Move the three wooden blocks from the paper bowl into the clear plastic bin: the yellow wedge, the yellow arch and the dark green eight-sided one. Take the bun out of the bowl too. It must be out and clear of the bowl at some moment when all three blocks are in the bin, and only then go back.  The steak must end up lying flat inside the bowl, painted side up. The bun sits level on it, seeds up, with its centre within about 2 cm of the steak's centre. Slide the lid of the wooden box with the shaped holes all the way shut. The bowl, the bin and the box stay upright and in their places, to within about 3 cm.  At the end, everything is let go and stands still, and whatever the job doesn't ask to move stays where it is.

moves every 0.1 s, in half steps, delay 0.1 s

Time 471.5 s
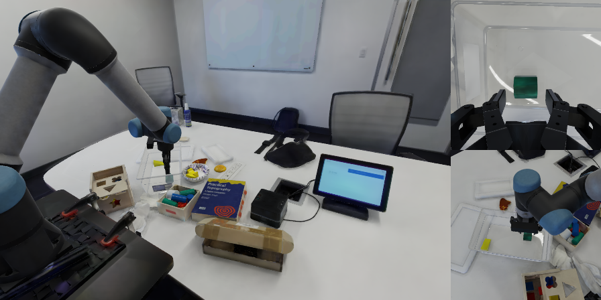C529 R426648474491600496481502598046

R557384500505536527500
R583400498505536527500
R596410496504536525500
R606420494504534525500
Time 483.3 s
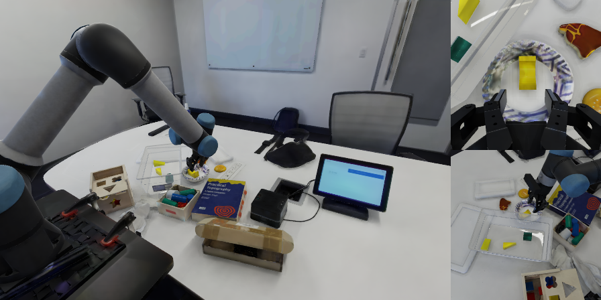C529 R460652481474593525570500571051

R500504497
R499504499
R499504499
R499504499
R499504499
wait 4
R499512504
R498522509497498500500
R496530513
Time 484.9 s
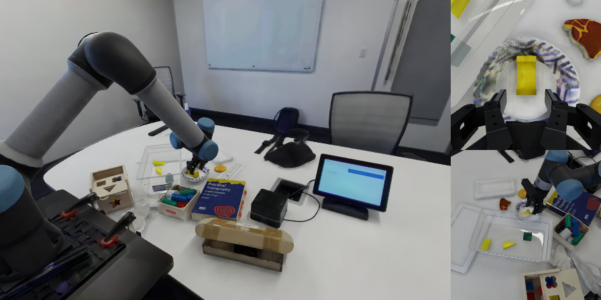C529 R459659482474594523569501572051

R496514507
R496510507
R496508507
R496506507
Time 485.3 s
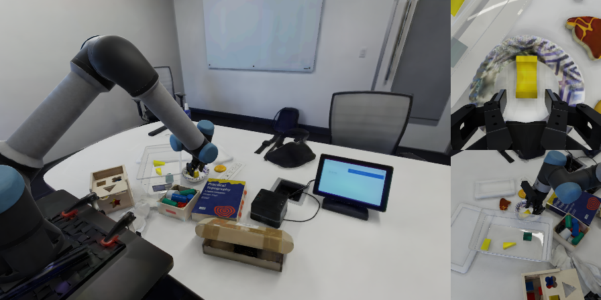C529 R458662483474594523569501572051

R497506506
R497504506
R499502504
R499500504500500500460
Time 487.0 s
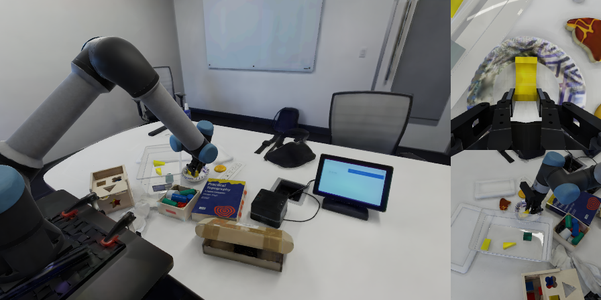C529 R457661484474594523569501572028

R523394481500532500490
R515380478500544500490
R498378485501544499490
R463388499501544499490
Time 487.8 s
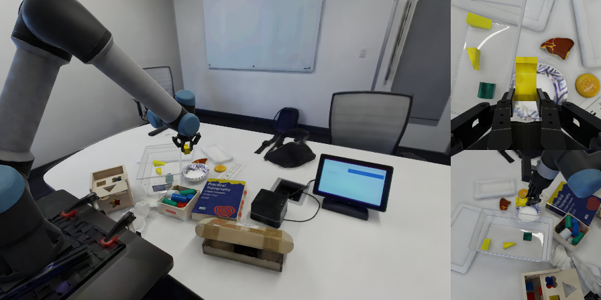C529 R448626483487594532594502533028

R405428527501544499490
R405430527501544499490
R405430527501544499490
R438452517501528499490
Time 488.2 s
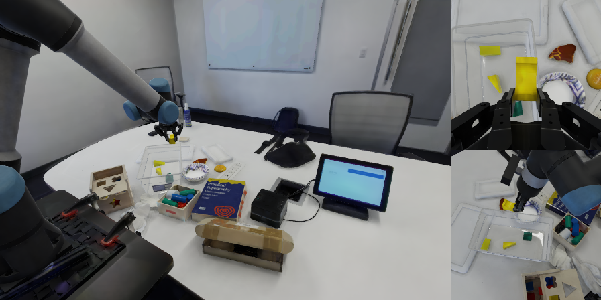C529 R430614488497594534600502505028

R475476507501512499490
R501494499
R501494499
R501496499
R501496499
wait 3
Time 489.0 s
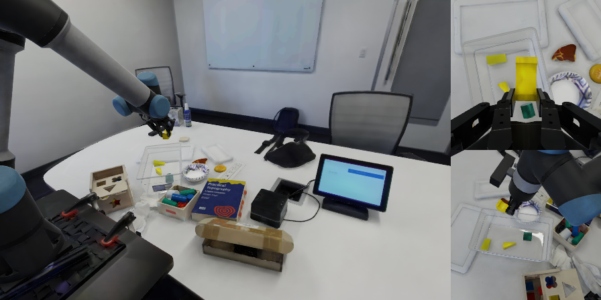C529 R425610490500594534600501497028

hold
R500520511500502500490
R499572534500510500490
R491644560497518500490
R478700569497524500490
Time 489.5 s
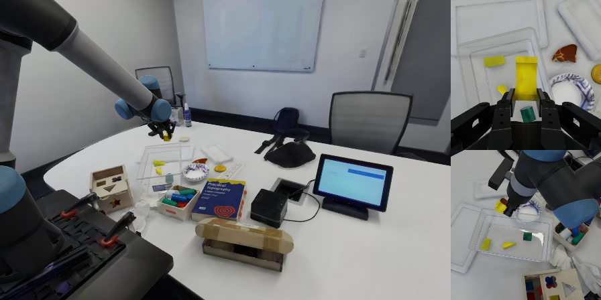C529 R425617493501594534600501493028

R463724561499526501490
R458704540501524501490
R466644523500516500490
R482570508500508500490
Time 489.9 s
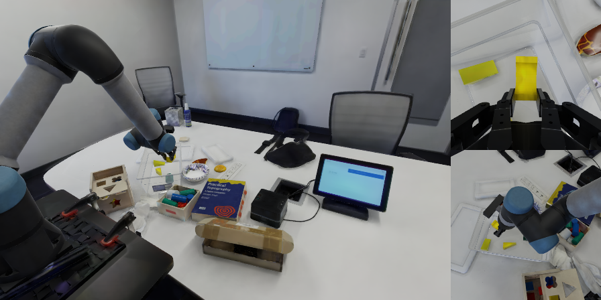C529 R419653503506594533598502478028

R492522503
R497506500
R497504500
R499504501
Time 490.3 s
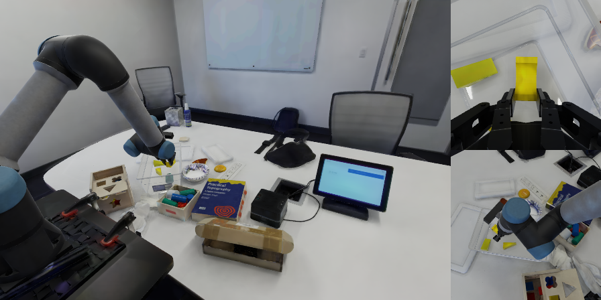C529 R418659503507594533597502476028

R497504500
R497504500
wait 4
R500508503
R502514504
R503516506
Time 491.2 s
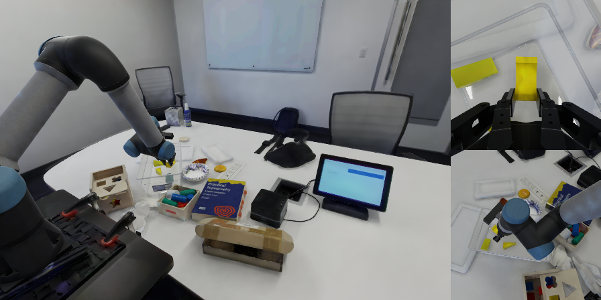C529 R418660504507594533597502476028

R502512504
R502508504
R500506503
R500502503500500500516
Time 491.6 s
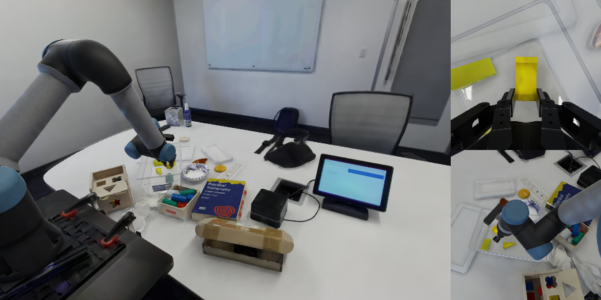C529 R418662504507594533597502476028

R501500501500500500516
R501498501501500499516
R501496501501500499511
R500474492
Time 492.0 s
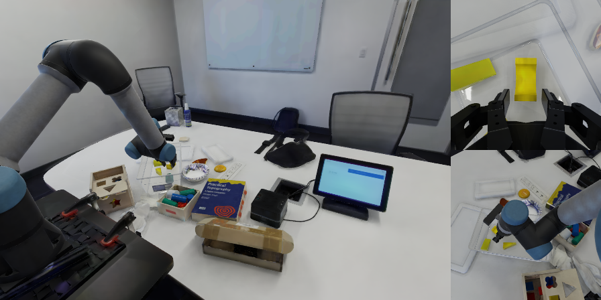C529 R418662505507594533597501476043

R496454483
R497420473494514503528
R502404472490530507528
R518394481488540510528
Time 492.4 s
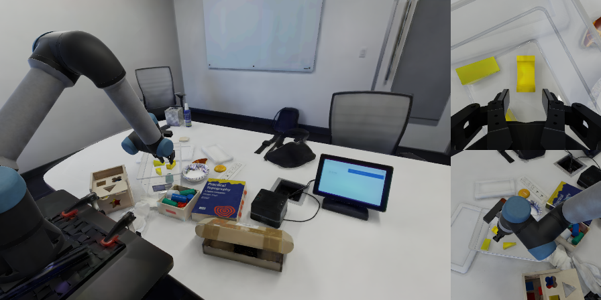C529 R417653501508595531596502471050

R531398493491542510515
R553408513491540510500
R565416524491542510500
R577428538489542509500
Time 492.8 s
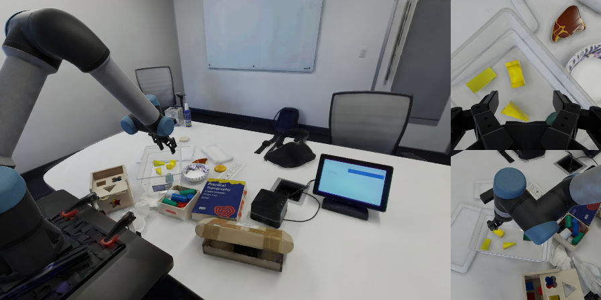C529 R423636501508597522585505447072

R580432540489542509500
R583436543489542509500
R581440542491542510500
R552462526495526506500
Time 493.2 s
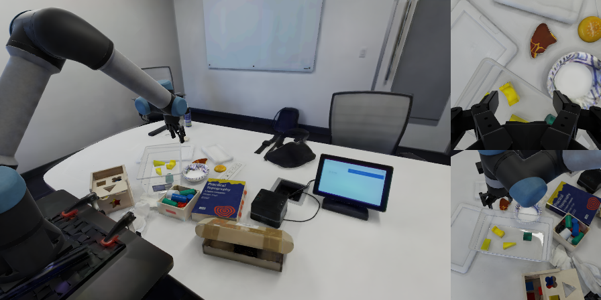C529 R437624509506599513568505427072

R526484510497512503500
R503500497
R504500498
hold
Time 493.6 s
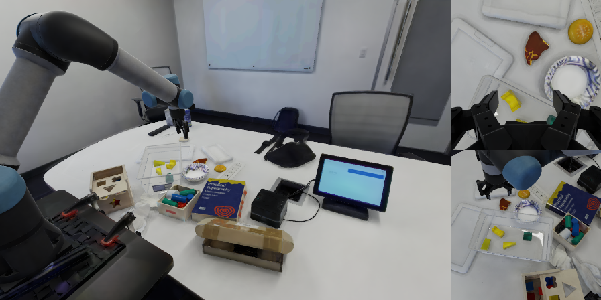C529 R441621511505599511561505421072

hold
hold
hold
R512518508499506501500
R538566527495522506500
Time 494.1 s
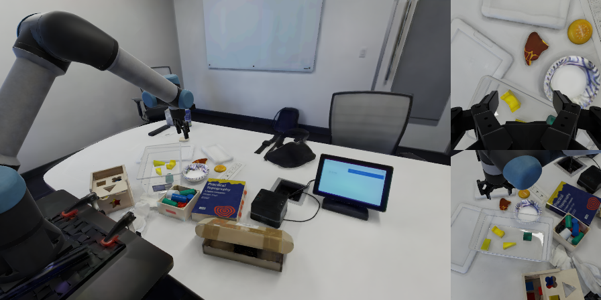C529 R442622511505599511561505421072

R567628545488544510500
R583672549484556515500
R577674538484556515500
R552630520489540509500
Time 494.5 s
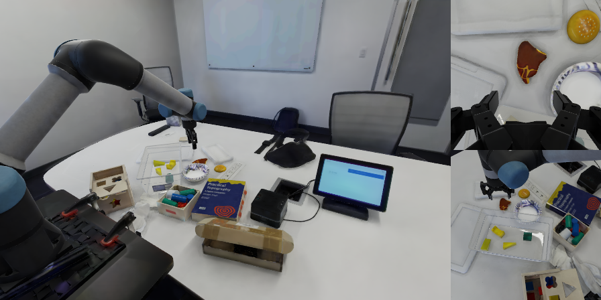C529 R453644518501600503538502408072

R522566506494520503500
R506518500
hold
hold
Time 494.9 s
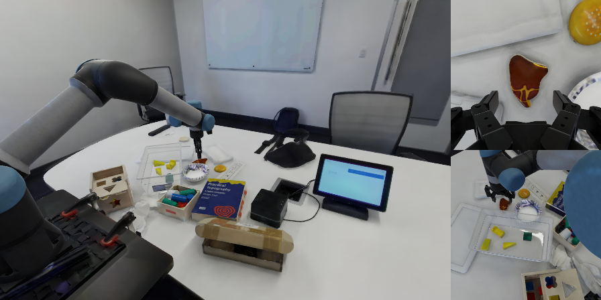C529 R458656520498600499526500403072

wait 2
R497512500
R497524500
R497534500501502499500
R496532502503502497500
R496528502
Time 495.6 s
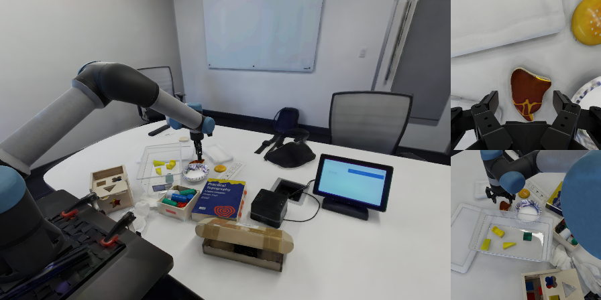C529 R458660520499600500525500403072

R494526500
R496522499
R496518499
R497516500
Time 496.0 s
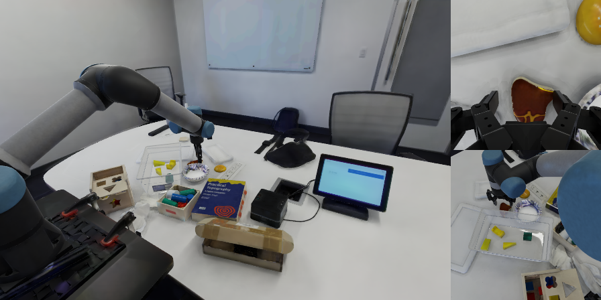C529 R458664520499600500525500403072

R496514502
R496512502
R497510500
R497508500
